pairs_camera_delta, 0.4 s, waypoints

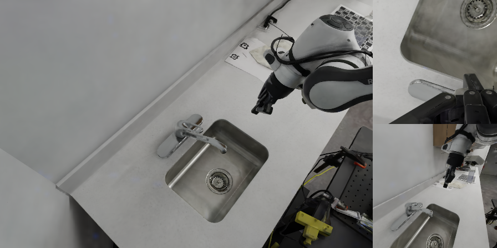R 228 -44 793, -27 51 82, -25 79 -57, 0. Camera 892, 1 -51 -86

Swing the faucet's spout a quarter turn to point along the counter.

position x=-70 y=+61 z=+46 rotation rx=+5.3 ry=-11.0 rz=-2.4 grip=+1
